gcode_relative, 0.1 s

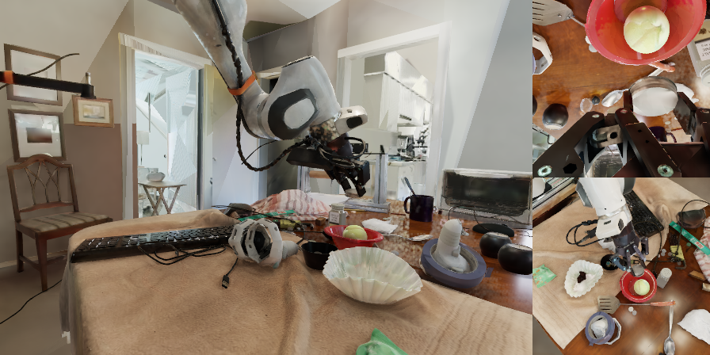R 789 -48 159, 59 -9 -80, 22 98 4, 43. Camera 168 -378 244, 68 73 -9, 73 -68 2

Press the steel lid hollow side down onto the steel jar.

G91 G1 X11.8 Y19.1 Z0.3 A-0.7 B-0.6 C3.1 S2.8
